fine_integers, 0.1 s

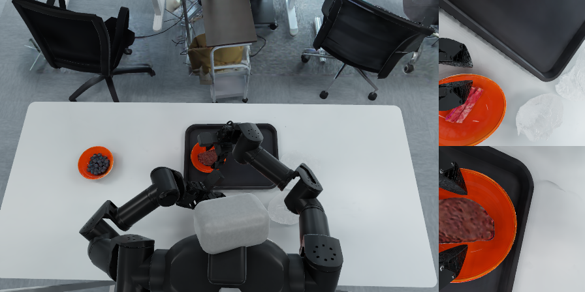R 460 84 37, -13 43 -89, 96 29 -1, 76. L 264 -6 53, 6 -62 -78, -82 -48 32, 19. Camera 9 6 1350, 36 2 -93, 3 -100 -1
46003,8377,3678,-16351,-22011,-3783,7563,26396,-616,5335,22547,-11495,4739,1880

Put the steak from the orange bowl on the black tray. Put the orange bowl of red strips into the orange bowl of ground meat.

46249,8037,3614,-16424,-22100,-3758,3423,26294,-720,5343,22495,-11565,4709,0
